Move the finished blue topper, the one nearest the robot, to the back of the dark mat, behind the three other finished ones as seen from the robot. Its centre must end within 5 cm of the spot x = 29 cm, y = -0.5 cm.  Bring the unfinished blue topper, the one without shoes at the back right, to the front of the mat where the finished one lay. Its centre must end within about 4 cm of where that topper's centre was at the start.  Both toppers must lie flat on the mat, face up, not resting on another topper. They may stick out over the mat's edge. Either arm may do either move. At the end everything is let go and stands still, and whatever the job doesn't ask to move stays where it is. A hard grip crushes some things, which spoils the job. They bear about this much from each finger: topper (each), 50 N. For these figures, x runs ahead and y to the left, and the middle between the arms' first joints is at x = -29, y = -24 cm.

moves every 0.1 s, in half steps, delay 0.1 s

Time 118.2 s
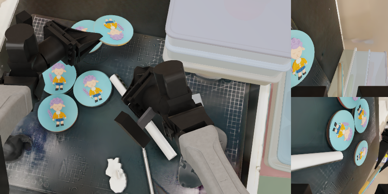C573 R498706328441565547450424543030 L475701350562534571521406526008

L501510496
L501508498
L502506501
L502504501
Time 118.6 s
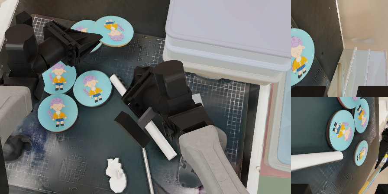C573 R498706328441565547450424543030 L475702349562534570521406527008

L502504501
L499504502
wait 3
L492504478
L484504454
L475502430
L467488423504498501493
L466478425508498501493
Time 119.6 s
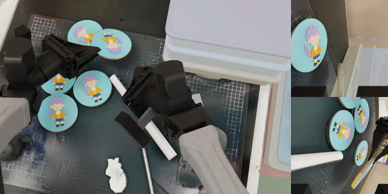C573 R498706328441565547450424543030 L472705339562536570520407530008

L469480424508498503493
L469488422505498504493
L471494423
L470494425505498504493
